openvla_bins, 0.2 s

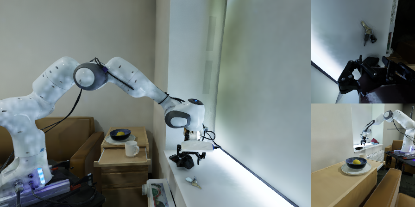R 178 309 835, 0 93 37, -99 -4 10, 78. Camera 516, 0 -99 -13

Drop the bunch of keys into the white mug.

130 131 107 149 113 124 161
